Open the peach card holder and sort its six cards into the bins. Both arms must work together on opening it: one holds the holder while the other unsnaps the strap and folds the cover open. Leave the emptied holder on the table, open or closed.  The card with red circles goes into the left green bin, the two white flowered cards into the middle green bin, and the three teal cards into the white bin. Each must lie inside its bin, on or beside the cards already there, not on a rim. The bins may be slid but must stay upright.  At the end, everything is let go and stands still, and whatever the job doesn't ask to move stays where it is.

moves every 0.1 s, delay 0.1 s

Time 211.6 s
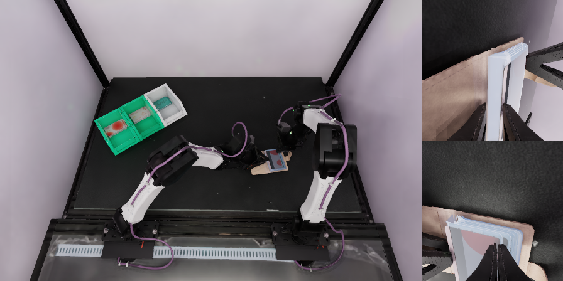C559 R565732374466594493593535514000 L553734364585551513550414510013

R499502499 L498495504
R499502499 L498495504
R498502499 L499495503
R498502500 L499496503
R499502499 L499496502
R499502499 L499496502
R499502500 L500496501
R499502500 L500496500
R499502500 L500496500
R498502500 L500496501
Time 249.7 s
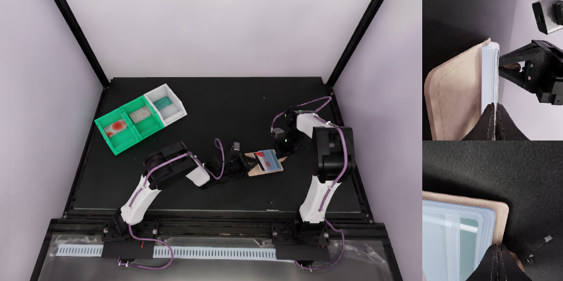C559 R565736369480597490591522536000 L543728360591525533522403512000

L484497492503502501500
L485498493503501501500
L485499493503501501500
L484499494503501501500
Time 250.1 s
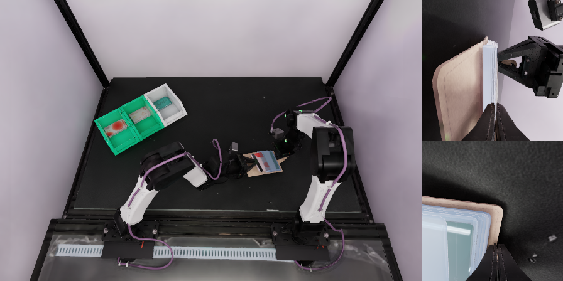C559 R565736368479597489590524536000 L542727358592524531522403512000

R501501502 L482499494503500502500
R501501503 L485499495503500502500
R502501503 L487500497503500502500
R503501504 L489501498503500501500
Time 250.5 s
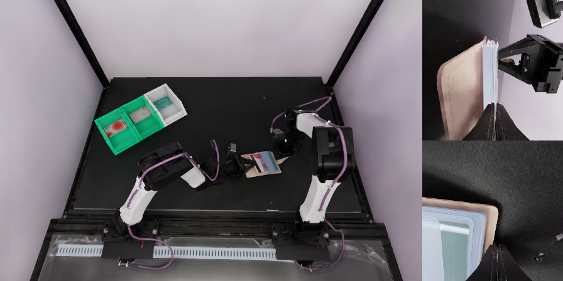C559 R564735367477597488590526535000 L540726357592525531522403512000

R503501504 L489501499503500502500
R503501504 L489501498503500502500
R503501504 L490501498503500502500
R503502504 L491501499503500501500
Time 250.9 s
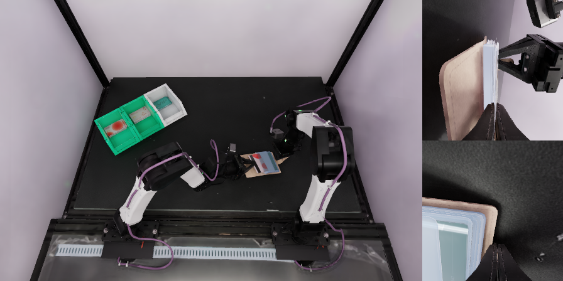C559 R564735367477596487590527535000 L539726356592525531522403512000

R504502505 L494502500503500501500
R503501505 L496503501503499502500
R502499505 L498503502
R502499505 L499503502
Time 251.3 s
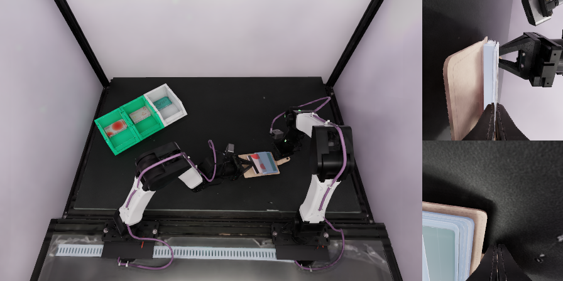C559 R564736367477596486590526535000 L538725356592524530522403510000

R503499505 L499503502
R502499505 L499503502
R502499504 L499502502
R499498500 L499502503
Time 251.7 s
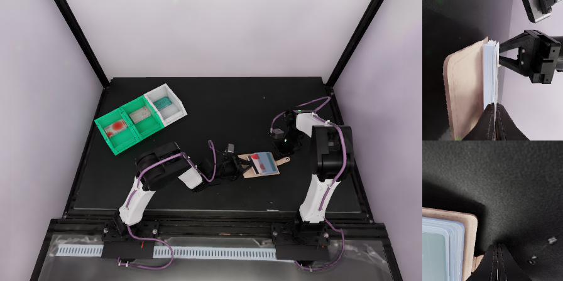C559 R565736368480597488591523536000 L537726355592524530523403509000

R498498500 L500501503
R498498500 L500501503
R498498500 L501501502
R499498500 L501500502
R499498500 L501500502
R498498500 L501500502
R499498500 L501500502
R499498500 L501500502
R499498500 L501500502
R499498500 L501500502
L501499503
L500499503
L500499502
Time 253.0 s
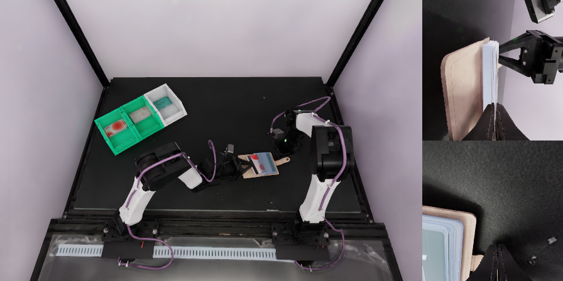C559 R565736368480597488591523536000 L537726356592525530524403509000

hold
hold
hold
hold
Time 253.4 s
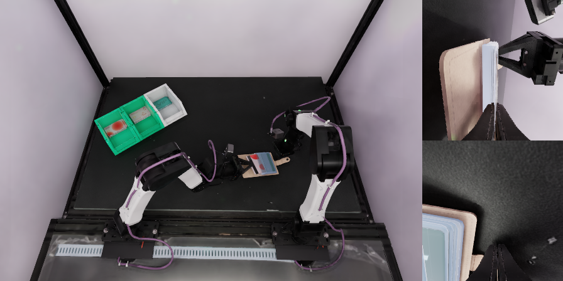C559 R565736368480597488591523536000 L537726356592526531524403510000

hold
hold
hold
hold
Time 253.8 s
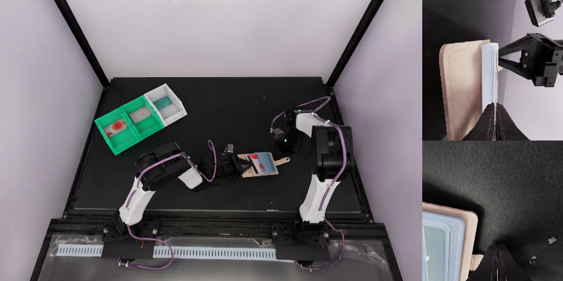C559 R565736368480597488591523536000 L537726356591526532524403510000

L501498499
L501498499
R498492499500501500500 L501498499
R497485499500502500500 L501498499
R494479494500504500500 L501499499
R490476489499506500500 L501498499
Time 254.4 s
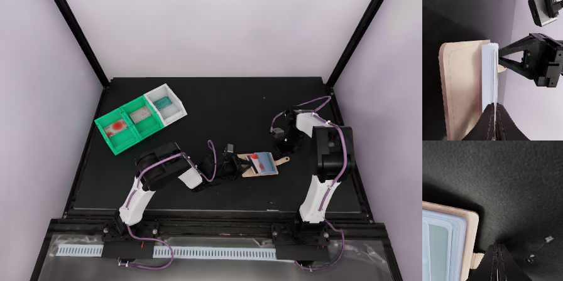C559 R565734369480598491591522536000 L537726356591526532524403510000

R486482482497505500500 L501498499
R485492479495504501500 L501498499
R486501477494503501500 L501498499
R491507477492503501500 L501498499
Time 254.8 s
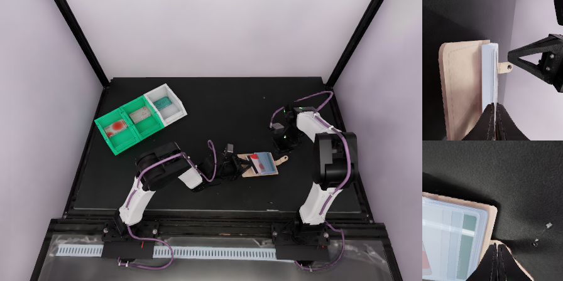C559 R562728369480598496591520535000 L537726356591526532524403510000

R491509478492503501500 L501498499
R490507481494503501500 L501498499
R489507479494502501500
R488507479494502501500
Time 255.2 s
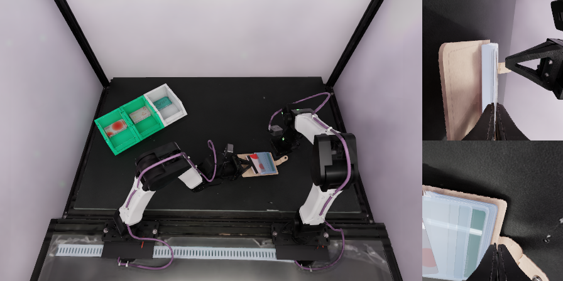C559 R560729366480598493592521534000 L537726356591526532524403510000

R490506482495502501500
R492506484495502501500
R495507486495502501500
R496506488495502501500
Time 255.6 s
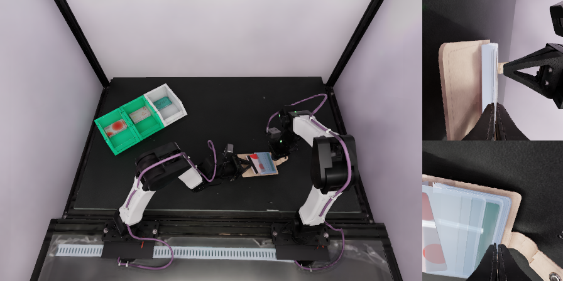C559 R558728364480598493592521534000 L537726356591526532524403510000

R496507488495502501500
R496506488495502501500
R496506490496502501500
R497503493497501501500
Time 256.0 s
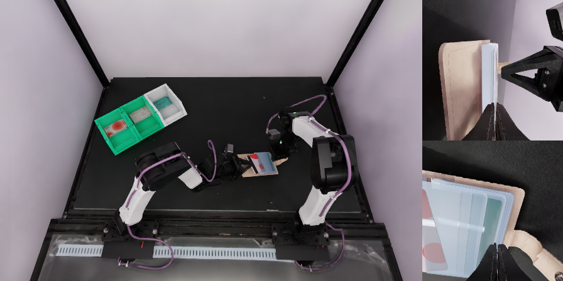C559 R558730362480598490592522532000 L537726356591526532524403510000

R498502496
R499501498
hold
hold
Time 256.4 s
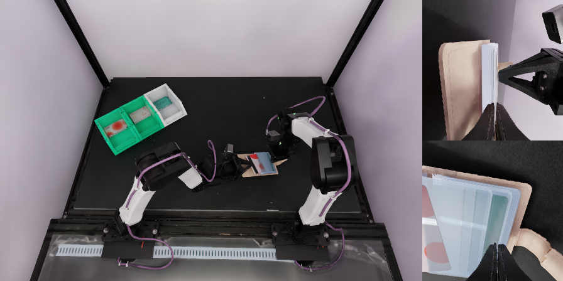C559 R558730361479597490592523531000 L537726356591526532524403510000

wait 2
R501496493500508500500 L500501500
R501491486500516500500 L500503500
R498492477501515500500 L500505500
R495492476502511500500 L500507500
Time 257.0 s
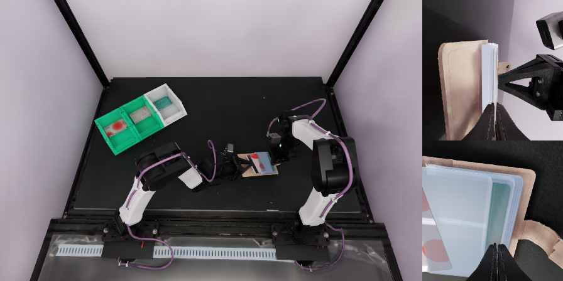C559 R558729357479597490595523522000 L537726356592524532523403509000

R494500481502506500500 L500509500
R494506488501503500500 L500512499
R497511496 L500513499
R498514499 L500511500
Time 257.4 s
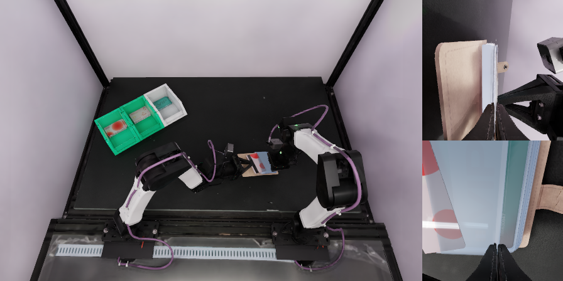C559 R556729351479597492596522519000 L537726356592525532523403509000

R499515501 L500508501
R500517502 L500507501
R500519502 L501505500
R500522503 L501505500
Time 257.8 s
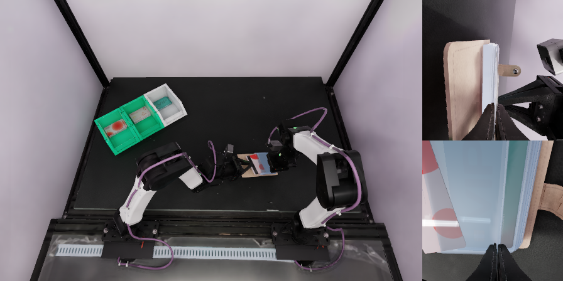C559 R556731351478597493596523518000 L537728356591526532524403509000

R501521503 L501503501
R503519503
R504519503 L499499501
R504518503 L497497501
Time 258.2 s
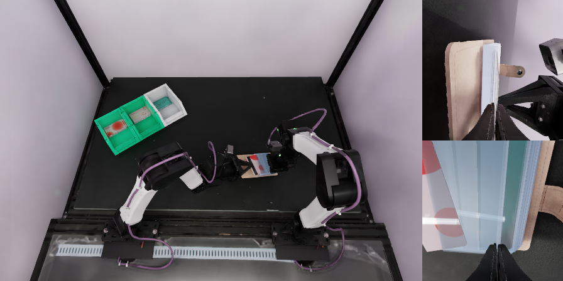C559 R556732351478597494596523518000 L537729356591526532525403509000

R505518503 L495496500
R506518504 L493496500
R507518504 L491495500
R508518504 L489495500
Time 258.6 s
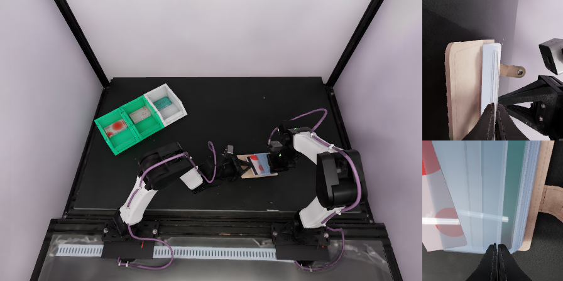C559 R556732351476597493595525517000 L537729356591526532525403509000

R508518504 L486494499
R508518504499499497500 L482493499
R508518504499499496500 L481492499
R509518503499499496500 L480491499
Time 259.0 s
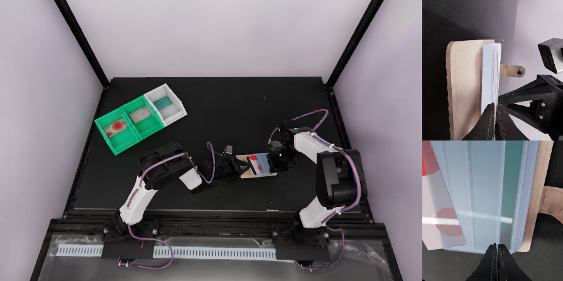C559 R555732351473596493595528517000 L535729356591525532524403509000

R511517503500499495500 L482490499
R512517503500499494500 L481490499
R512517502499499493500 L482490499
R511515501499499494500 L483490500
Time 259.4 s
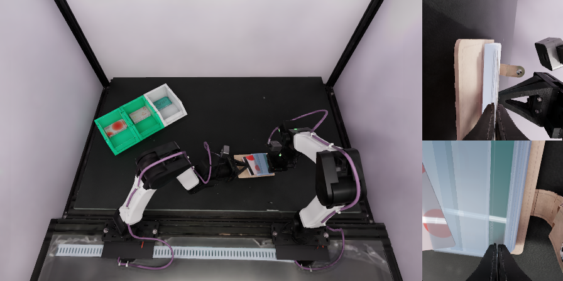C559 R554732352472596494594529517000 L533729356592525531524403509000

R511515501499499494500 L484490500
R512515501499499494500 L485491500
R512515501499499493500 L487491500
R512515501499499493500 L487491500
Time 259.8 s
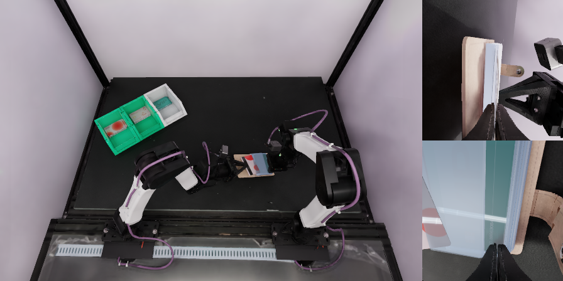C559 R554732352472596494594529517000 L532728356592525531524403509000

R512515501499499493500 L488491500
R512515501499499493500 L488491500
R512515501499499493500 L490492500
R513515500499499493500 L494492500
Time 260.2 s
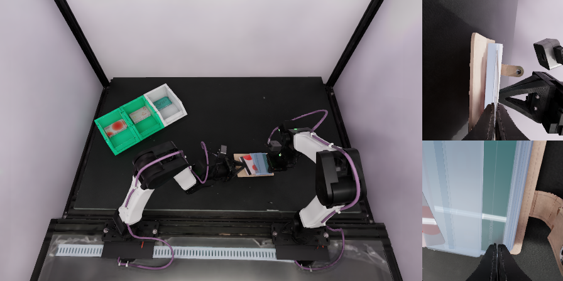C559 R554732352471596494594529517000 L530728356591526532524403509000

R513515500499499493500 L496492500
R513515500499499493500 L498494500
R513515500499499493500 L501494500
R513514500498499493500 L504496500
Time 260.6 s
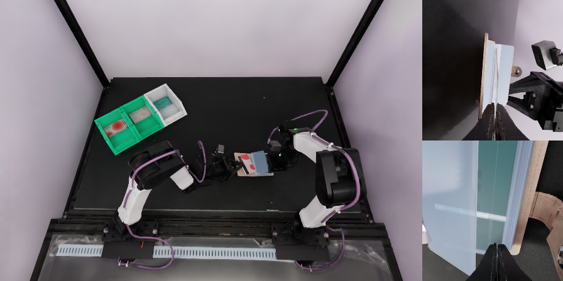C559 R554733352472596494594529518000 L527726356591526532523403511000

R512513499498500493500 L504500498
R511511499498500493500 L502511498
R511511499498500494500 L501515497498501504500
R511511499498500494500 L501515498498500504500
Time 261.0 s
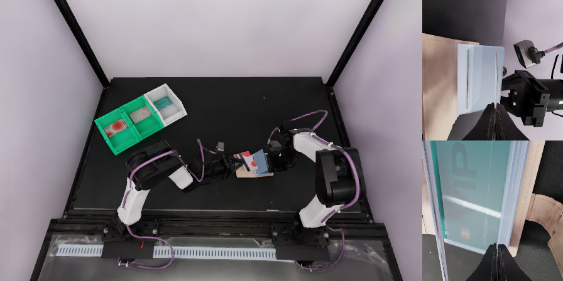C559 R554733352472596494594529518000 L528722357592521532519402508000

R511511499498500493500 L500515499498500504500
R511511499498500493500 L500515499498500504500
R511511499498500493500 L499516499498500504500
R511511499498500494500 L498513499498500504500
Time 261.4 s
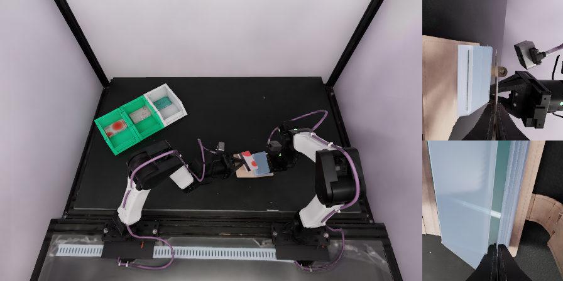C559 R554733352472596494594529518000 L529724357592522532520403509000

R511511499498500494500 L499508499
R511511499498500493500 L499502500
R511511499498500493500
R511511499498500493500
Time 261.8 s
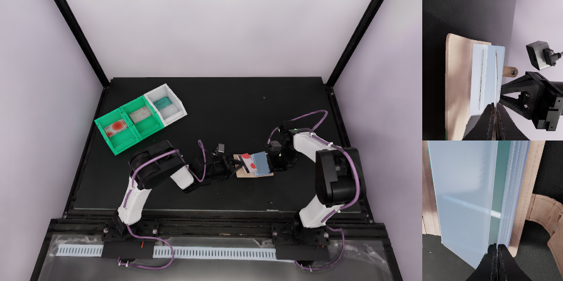C559 R554733352472596494594529518000 L528726357591525532523403511000

R511511499498500494500 L500498500
R511511499498500493500 L500498500
R511511499498500493500 L500498500
R511511499498500493500 L500498500
R511511499498500493500 L500498501
R511511499498500493500 L500498500
R511511499498500493500 L500498500
R511511499498500493500 L491487501
R511511499498500493500 L482477502
R508507500497503499500 L470470505499501505500
R504503501497506504500 L462467508497502510500
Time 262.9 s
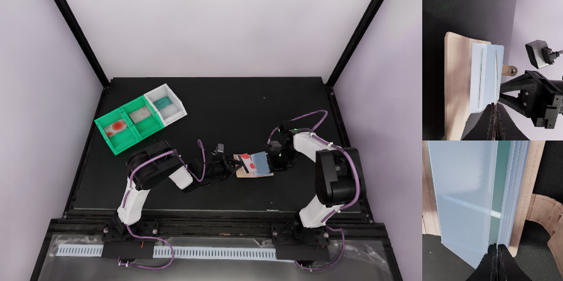C559 R554733352472596494594529518000 L525722356591526532524403510000

R503502501496506505500 L465477508496503511500
R500499502496507507500 L463489503494504515500
R496496502497507509500 L462502499491506518500
R493493503497507511500 L459501500489506520500
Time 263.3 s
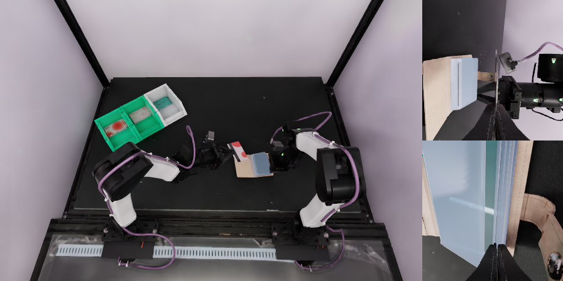C559 R555733352466594494593534512000 L515712362589534532532406510000

R492493503497506510500 L467495500492506515500
R488490504498505510500 L468489500493506513500
R484487506498503511500 L466491497492507514500
R482483508499503513500 L459490499490506515500
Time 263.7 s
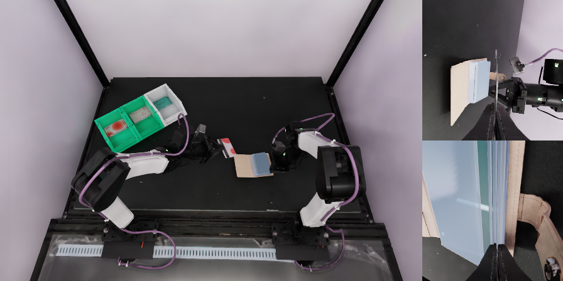C559 R555734353462592493592538507000 L505707365584546529544411513000

R482482508499502512500 L466490499492505512500
R480479511500502511500 L465490497492505511500
R478476514501502510500 L462495494491506511500
R475473517501502509500 L456494498491506512500
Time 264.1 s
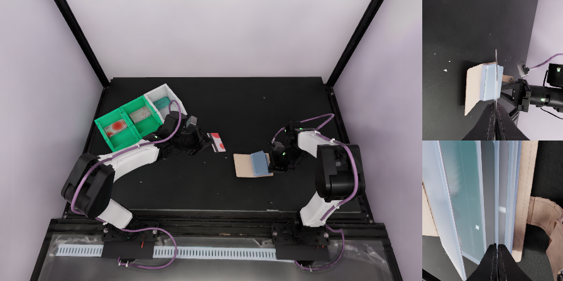C559 R553733353457590493590543506000 L495702369579556526554417515000

R477474515501501508500 L463492497493505509500
R475475514500501507500 L464492495493504508500
R473475514500502506500 L463496493491503509500
R469474515499502505500 L456495497491501509500
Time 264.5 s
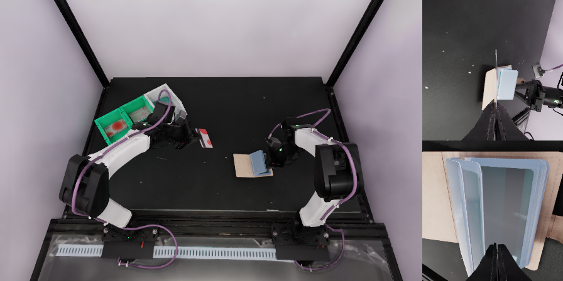C559 R548730356456589494589545507000 L484700373572565524562424518000

R473476514500502505500 L464495498492501507500
R472479516499502505500 L464501497491501507500
R470483516499503504500 L463507496490500507500
R465485519499502504500 L457509500489498508500
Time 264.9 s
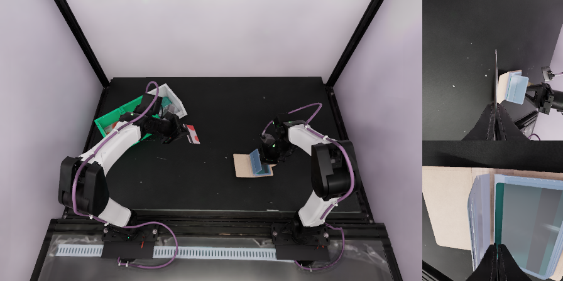C559 R542728360456589493589545507000 L472697376567571524568429521000

R469485517500502504500 L464510500490497506500
R472488518501502503500 L465511499490498506500
R473492520502503501500 L463511500491498506500
R470495522503502500500 L455511504491496507500
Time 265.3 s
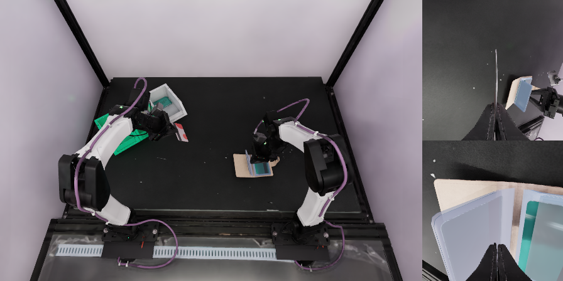C559 R535729361456589490590544506000 L461698379562575524571434526000

R474494521504502500500 L462510503492497506500
R479497520505503500500 L463510501491497506500
R482499520505503499500 L463510501491498506500
R481504520505502498500 L456510504491496507500
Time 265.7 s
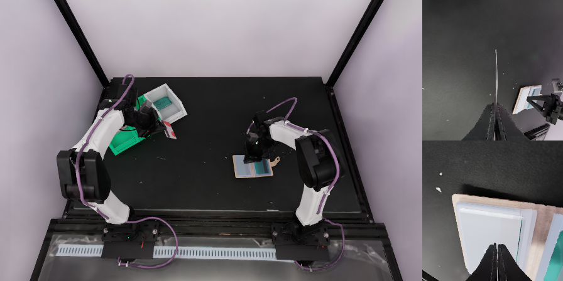C559 R529733363459591490591541505000 L450698383556579524573439531000

R483502518504502499500 L463510501492496506500
R486494520505501496500 L463510499491497506500
R489490521505501492500 L463509499491497505500
R490487522505500488500 L456509503490496506500
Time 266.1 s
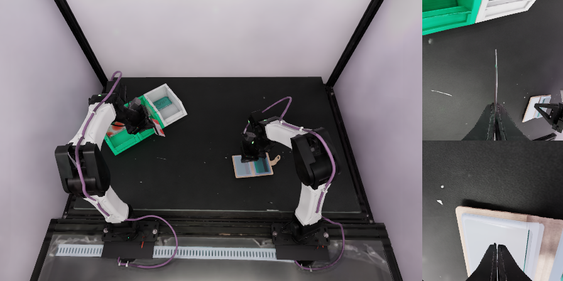C559 R527734365463592491592538505000 L438699387550583525575445535000

R493486519505501490500 L463510500491496505500
R497486516503502488500 L464510498490497505500
R500486515502502487500 L464510498490497505500
R498485518502502486500 L457509502490496505500
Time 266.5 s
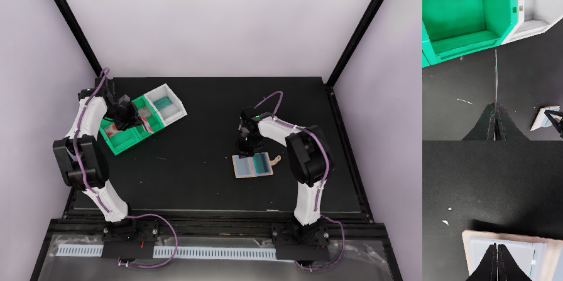C559 R526733370475597494596526507000 L427700392543587524577450540000

R498485514502501489500 L464510499491496504500
R499487513501502488500 L464510497490496504500
R500490513501502488500 L465510497490496504500
R498491516501502487500 L460508501490495505500
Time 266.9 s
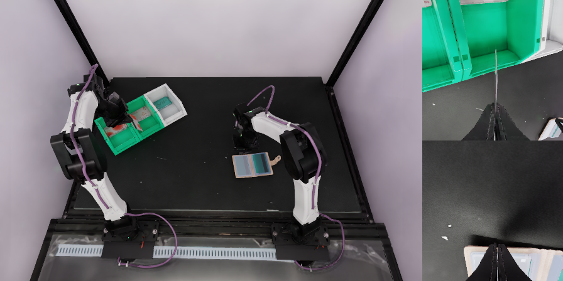C559 R525733374486599495599515508000 L415701396537590524578456544000

R498491514501502489500 L464510498491495504500
R499489509501502493500 L469510495490496503500
R500486504501502496500 L476510492490497502500
R500485502 L478508494491497501500
